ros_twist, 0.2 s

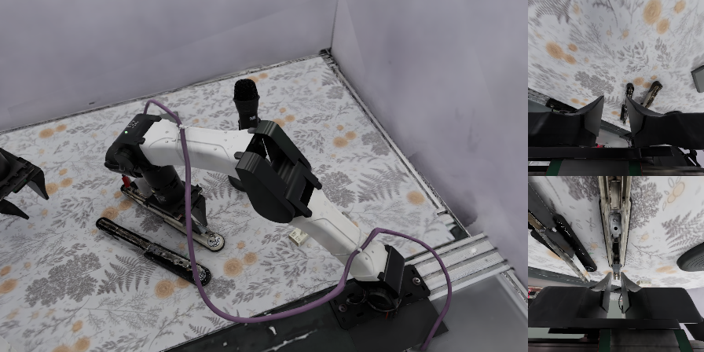R 258 3 54, -12 -9 -99, 63 -78 0, 17. L 367 296 141, 11 11 -99, 71 -71 0, 46. Camera -124 -19 729, 55 -19 -82, -34 -94 -1

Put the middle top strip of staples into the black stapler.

right_twist: {linear: {x: 0.005, y: 0.002, z: 0.042}, angular: {x: 0.00, y: 0.00, z: 0.00}}
right_gripper: {position: 0.018}
left_twist: {linear: {x: 0.000, y: 0.000, z: 0.000}, angular: {x: 0.00, y: 0.00, z: 0.00}}
left_gripper: {position: 0.046}
